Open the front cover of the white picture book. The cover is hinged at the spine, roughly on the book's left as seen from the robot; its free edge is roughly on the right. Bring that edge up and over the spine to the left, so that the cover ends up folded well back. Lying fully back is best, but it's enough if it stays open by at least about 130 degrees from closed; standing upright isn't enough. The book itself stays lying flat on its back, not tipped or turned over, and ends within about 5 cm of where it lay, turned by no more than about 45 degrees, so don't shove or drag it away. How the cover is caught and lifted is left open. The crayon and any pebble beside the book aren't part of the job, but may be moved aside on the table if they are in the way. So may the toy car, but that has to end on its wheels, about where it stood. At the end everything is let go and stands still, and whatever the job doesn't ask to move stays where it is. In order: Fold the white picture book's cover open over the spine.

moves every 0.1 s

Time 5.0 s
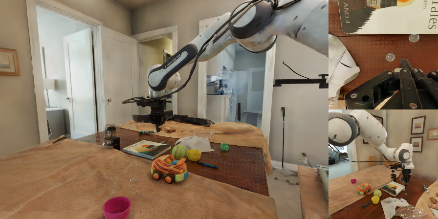C507 R491558467503600505415500553000e575453390

R493506513
R493505512
R494504511
R494505511
R495503509
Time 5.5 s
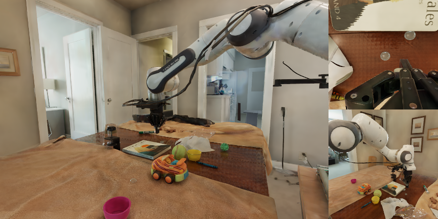C507 R489561470502600504415500553000e574458391

R496501507
R497499505
R498498504
R498497503
R498498502
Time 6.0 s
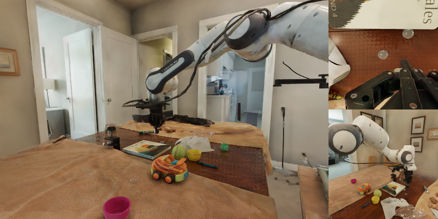C507 R489561471503600504415500552000e573460391

R498499501
hold
hold
hold
hold
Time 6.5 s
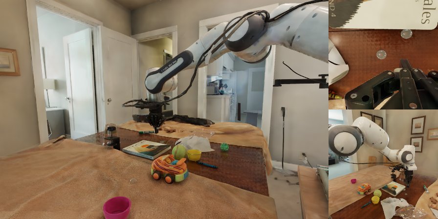C507 R488561472503600504415501552000e572462391

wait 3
R501504487
R501508478
R502509476
R503512477
R505512481
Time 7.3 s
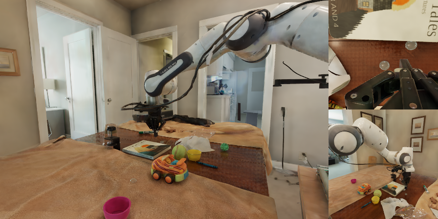C507 R487566467503600503414502550000e571461391

R507512485502503501500
R507508489502503501500
R506507491502503500500
R505505492502503500500
R504504493502503500500
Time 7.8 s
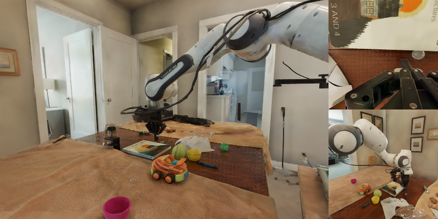C507 R488570465503600502414502550000e571461390

R502505493503503500500
R502507493503503500500
R501508493503502501500
R501506495502502501500
R502504496502502501500
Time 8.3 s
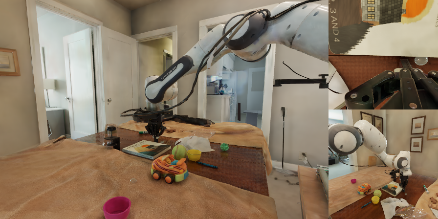C507 R488572463503600502414502551000e571461390

R502502498502503500500
R502501498502503501500
R502501498502503501500
R501501498502502501500
R502500497
R503499498
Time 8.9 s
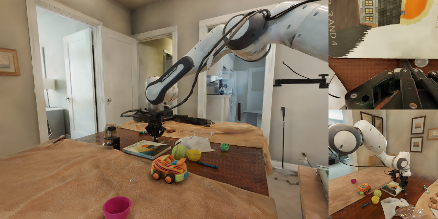C507 R487573463502600503415500552000e571460390

R503497498
R504497499
R503497500
R502498501
R501499501
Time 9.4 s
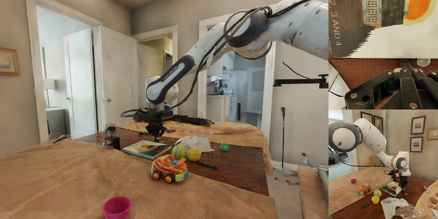C507 R488573462503600504415500552000e571459389

hold
hold
hold
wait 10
R496501493500500499500
R494501487499500499500
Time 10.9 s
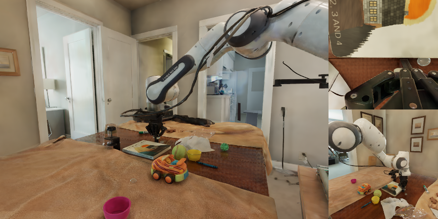C507 R488573462503600504415500552000e571458389

R495498484
R497495484499500498500
R499490484
R500486484498501497500
R500481484499501497500
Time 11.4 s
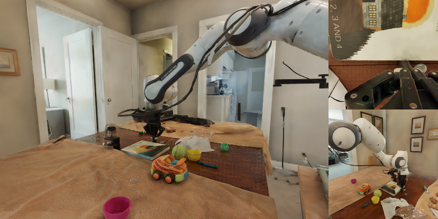C507 R486572459503600504414500551000e571458388

R501478485499501497500
R501475485499501497500
R501474484498501497500
R505480491492502502500
R508487498485502507500
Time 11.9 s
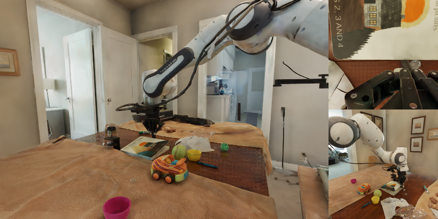C507 R485565458502600503415501552000e572455388

R509496503479502511500
R509502508475500514500
R504507510475499516500
R496512509475498517500
R490514502476498516500
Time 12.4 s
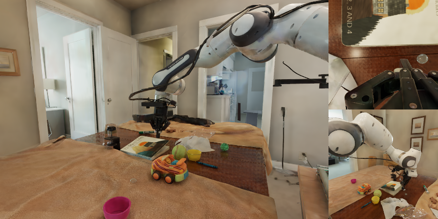C507 R490565461487596477416501554000e580460396

R486514497478498515500
R481509489480499514500
R478504483481499513500
R478495480484498511500
R479487479486498510500
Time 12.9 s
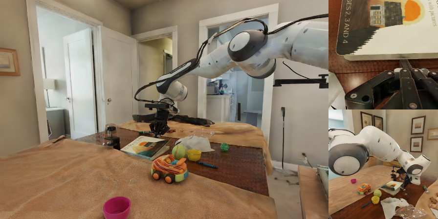C507 R487569457475587458416502554000e582472402

R481473480490498507500
R483461480493498505500
R482446474496498504500
R481434467497499502500
R479432454497499500500
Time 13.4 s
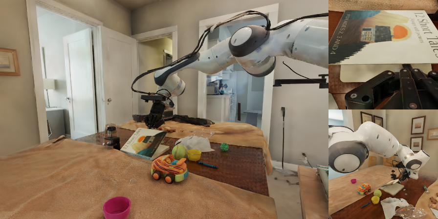C507 R479558452469583453415498553000e581469401

R478435444497499498500
R480451442497499497500
R482467444497500497500
R483478448498501497500
R490488463498502498500
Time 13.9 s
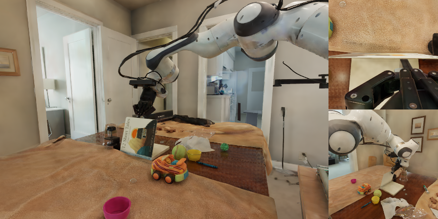C507 R467539433470582452414499551000e580455394

R489494464
R486497462
R482498457
R485497464
R485501464
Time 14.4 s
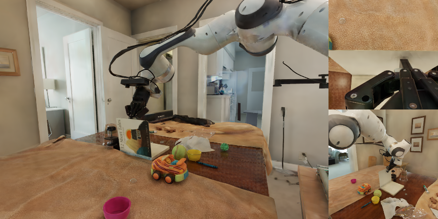C507 R461539421471582451414499551000e578451391

R484505464
R482510460
R486508468
R486514468
R486518470
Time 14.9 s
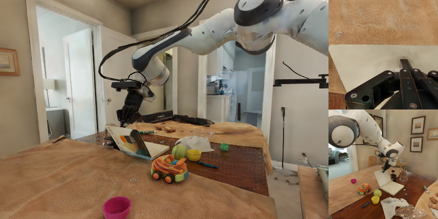C507 R454543409471583452414500551000e575451387

R484525468
R487521475
R487527476
R488529480
R488530482
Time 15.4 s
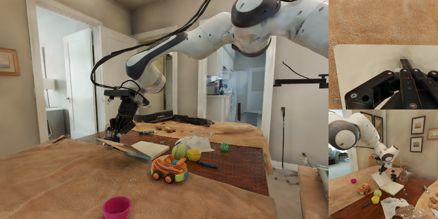C507 R450552399471582451414500551000e571453386

R489528485
R491525488
R492521491
R494517494
R494514496
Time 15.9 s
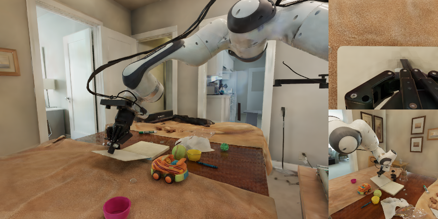C507 R448560395471582451414500551000e568457386

R494512497
R494511498
R494511498
R494512498
R494510498
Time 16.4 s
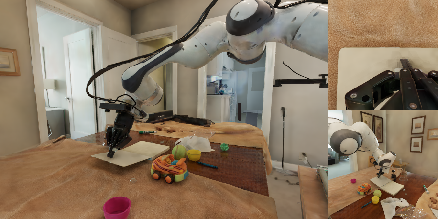C507 R447563394471582451414500551000e568458386

R494508499
R494505500
R495503501
R495502502
R495502502
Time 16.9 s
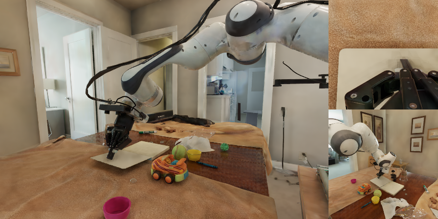C507 R447564393471582451414500551000e567459386

R495502501
R496501500
R497501499
hold
hold
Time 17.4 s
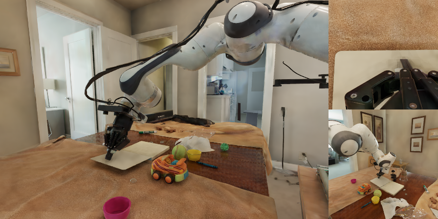C507 R446565394470582451415500553000e566460385

hold
R502499500
R502499499
R502499499
R502499499
R502499500
